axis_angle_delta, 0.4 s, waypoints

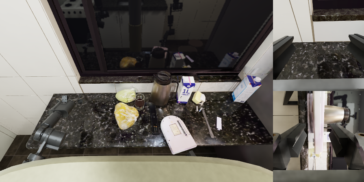R 336 -298 24, 94 33 1, -1 0 100, 38. L 652 402 161, 92 3 -40, 3 -100 0, 78. Base. Camera 118 -2 806, 67 0 -75, 0 -100 0

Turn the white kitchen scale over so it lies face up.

right position: 3.6 2.0 0.1; rotation: -0.54 -0.31 -0.78 0.2; gripper: 4.0
left position: 0.0 0.0 0.0; rotation: 0.18 0.91 -0.37 0.1
base: 0.0 0.0 0.0
